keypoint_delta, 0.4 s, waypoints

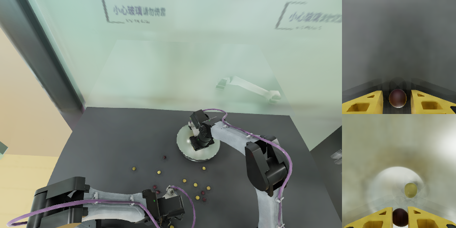R 146 784 465, -8 97 22, 94 0 35, 8. L -24 813 162, 13 98 15, 76 0 -65, 19. Camera 826, 1 76 65, 100 -2 0

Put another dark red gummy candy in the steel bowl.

R500488491491503485523503495 L494482498477502506499501487
